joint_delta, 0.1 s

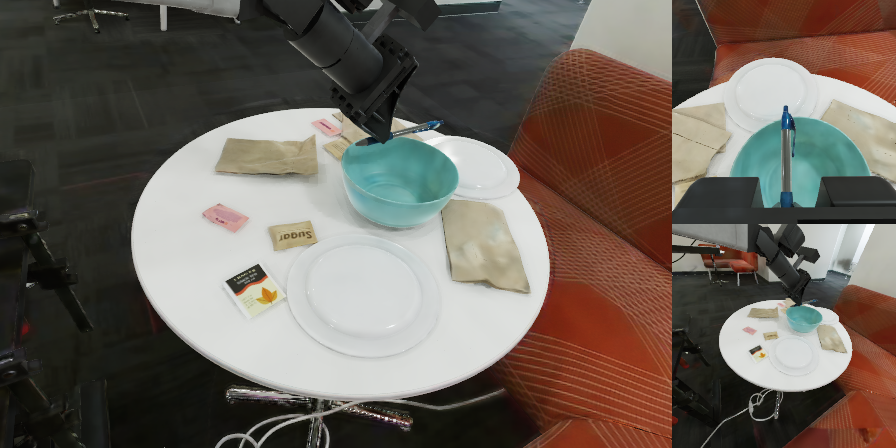R joints 3 148 139 -32 2 3, 652 27 119, 76 0 -65, -2 -100 -2, 9. Camera 354 -393 416, 37 64 -68, 90 -44 8

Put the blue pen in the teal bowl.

R491494494503486479491
